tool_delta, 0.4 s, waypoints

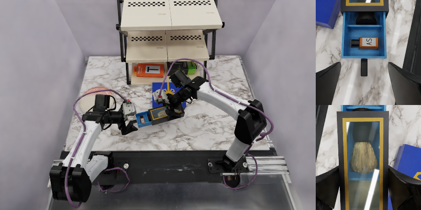R 41 782 416, -67 72 -19, -28 -1 96, 72. L -119 793 371, 83 51 24, 28 0 -96, 80. Camera 929, 0 86 51, 100 0 0

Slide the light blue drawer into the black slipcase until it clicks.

R500500500500500500485 L500500500500500500460
